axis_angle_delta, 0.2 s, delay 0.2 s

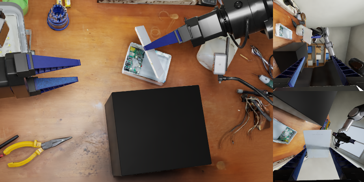R 398 25 195, -26 81 -53, -43 40 81, 81. L 316 191 271, 19 -98 0, 1 0 100, 98. Camera 146 204 847, 22 -21 -95, -4 -98 20

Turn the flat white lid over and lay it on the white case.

right position: 1.9 0.4 -6.2; rotation: -0.69 -0.51 0.51 31.0; gripper: 7.0
left position: 0.1 1.2 0.3; rotation: -0.04 -0.92 0.40 0.3; gripper: 9.9
